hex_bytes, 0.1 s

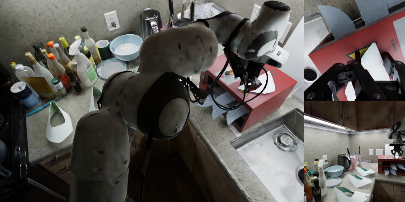R 318 650 550, 0 100 0, -7 0 100, 41. Camera 862, -8 79 61, 99 10 0

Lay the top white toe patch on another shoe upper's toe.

80780076680A801800FCA
